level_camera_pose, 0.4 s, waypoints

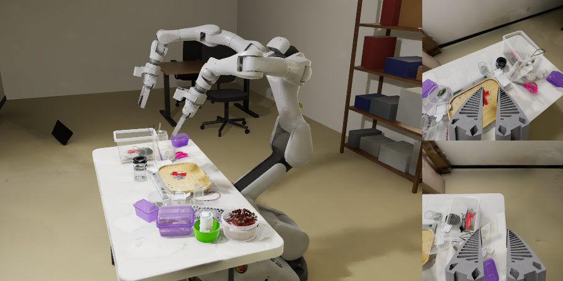R -402 578 2205, -33 94 -11, -34 -1 94, 71. L -171 613 1811, -49 87 8, 16 0 99, 41. Camera 856, 0 34 94, 100 0 0
R399644801467594489466499594071 L457653703451587508516500599041

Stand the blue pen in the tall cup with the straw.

R399644801468594489467500594072 L457652703451587508515500599042
